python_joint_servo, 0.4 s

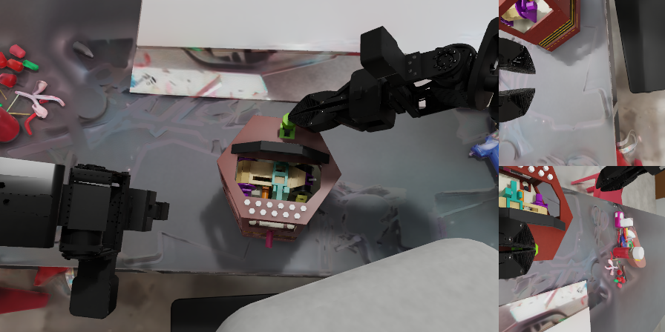R joints -110 -50 131 -108 -74 4 23, 445 -34 268, 12 76 -64, 99 -16 0, 0. L joints -107 74 -122 -136 -37 -28 -63, 310 214 224, 20 -5 -98, 17 99 -1, 18. Camera 151 56 914, 31 -2 -95, -5 -100 0
right.servo_j([-1.913, -0.872, 2.295, -1.891, -1.288, 0.073, 0.395])
right.gripper.move(0.000)
left.servo_j([-1.870, 1.286, -2.136, -2.377, -0.651, -0.494, -1.097])
left.gripper.move(0.018)

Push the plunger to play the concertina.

right.servo_j([-1.850, -0.845, 2.301, -1.844, -1.258, 0.022, 0.377])
